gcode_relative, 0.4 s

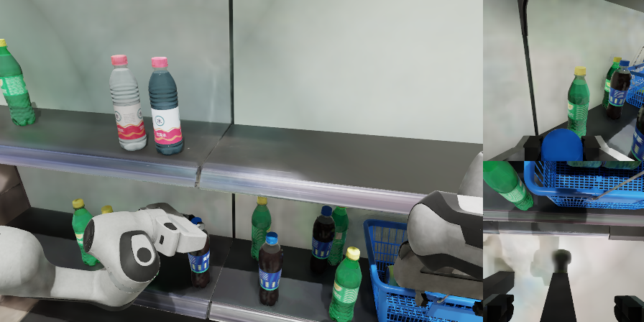R 326 -254 307, -1 0 -100, 1 -100 0, 78. L 530 291 234, 77 -53 -37, -57 -82 0, 30. Camera -120 15 774, 87 20 -45, 22 -98 0

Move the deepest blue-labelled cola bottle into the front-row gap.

T1 G91 G1 X26.6 Y18.0 Z-18.3 A3.8 B-10.4 C2.1 S62.2
T2 G91 G1 X0.4 Y0.3 Z1.0 A-0.1 B-0.2 C0.0 S46.2
